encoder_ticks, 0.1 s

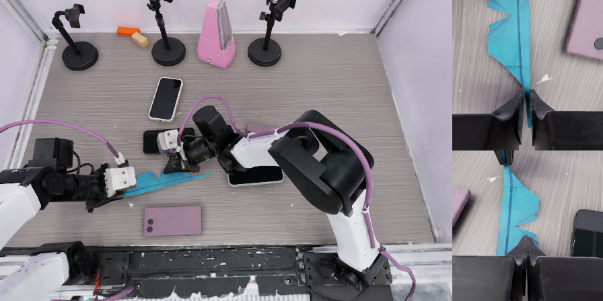R joints 46 128 66 27 -55 -31, 242 136 22, -28 90 -33, 95 30 2, 0. L joints 4 64 26 -41 36 75, 173 246 37, 18 -57 -80, -96 -27 -3, 8. Camera 15 -13 709, 38 -1 -92, 0 -100 1
2570,3500,2798,2354,1423,1695,0,2090,2776,2343,1577,2457,2902,8

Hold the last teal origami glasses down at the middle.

2570,3501,2796,2340,1435,1699,0,1949,2782,2399,1571,2297,2716,1
